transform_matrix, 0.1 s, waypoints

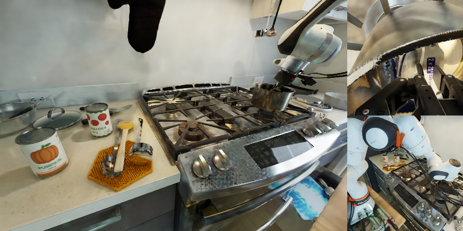R 499 -372 70, 21 16 -96, -41 91 6, 20. Camera 168 401 324, 76 -47 -46, -51 -86 4
matrix: -0.888 -0.408 0.211 0.499 -0.381 0.911 0.159 -0.372 -0.257 0.061 -0.965 0.070; gripper: 0.020

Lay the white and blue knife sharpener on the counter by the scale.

matrix: -0.888 -0.405 0.217 0.499 -0.378 0.913 0.156 -0.373 -0.261 0.056 -0.964 0.139; gripper: 0.000
